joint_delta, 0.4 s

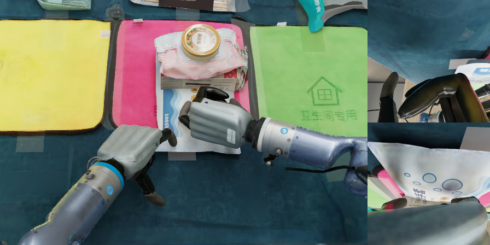R joints 52 -100 0 -55 -114 58 -59, 431 -59 38, 72 1 -70, -3 100 -2, 74, tips -12 81 132, -20 143 144, -28 81 97, -43 83 85, -57 80 72. L joints -34 -110 -13 -105 41 69 55, 291 27 31, -13 -67 -73, 99 -15 -5, 103, tips 14 64 142, 19 156 142, 37 81 103, 46 81 82, 59 86 68. Camera -2 3 755, 48 -1 -88, 0 -100 2

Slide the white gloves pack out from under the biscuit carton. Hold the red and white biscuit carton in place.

R507493497514495499498501 L493493493504488500506500
